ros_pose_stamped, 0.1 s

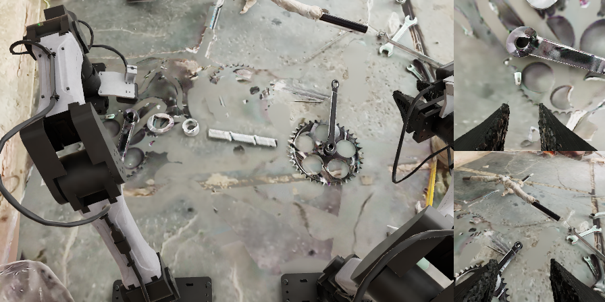R 340 -313 210, 85 37 -38, 39 -92 -1, 50. L 401 306 85, 1 1 -100, -100 -5 -1, 30. Camera -12 27 865, 35 0 -94, -3 -100 -2
right_pose: {position: {x: 0.3396, y: -0.3135, z: 0.2105}, orientation: {x: -0.813, y: -0.163, z: -0.547, w: 0.116}}
right_gripper: {position: 0.0497}
left_pose: {position: {x: 0.4009, y: 0.3056, z: 0.0854}, orientation: {x: -0.724, y: 0.689, z: 0.003, w: 0.007}}
left_gripper: {position: 0.0297}

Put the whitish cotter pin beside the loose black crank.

right_pose: {position: {x: 0.3396, y: -0.3134, z: 0.2105}, orientation: {x: -0.814, y: -0.163, z: -0.546, w: 0.116}}
right_gripper: {position: 0.0504}
left_pose: {position: {x: 0.3705, y: 0.2928, z: 0.1162}, orientation: {x: -0.724, y: 0.690, z: 0.008, w: -0.005}}
left_gripper: {position: 0.0303}
